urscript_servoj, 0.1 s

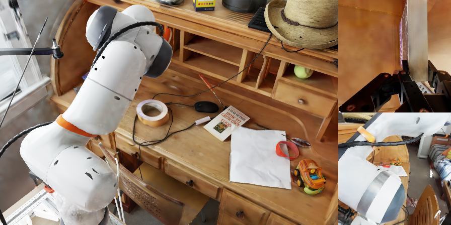R joints 1 50 44 -104 106 166 101, 528 509 99, 20 83 -51, 5 -53 -84, 25. Camera -191 -427 935, 57 44 -69, 62 -79 1
servoj([0.0111, 0.8675, 0.7632, -1.8088, 1.8526, 2.8896, 1.7641])
rq_move(179)

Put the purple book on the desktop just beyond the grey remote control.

servoj([0.0219, 0.8697, 0.7591, -1.8010, 1.8637, 2.9091, 1.7638])
rq_move(254)
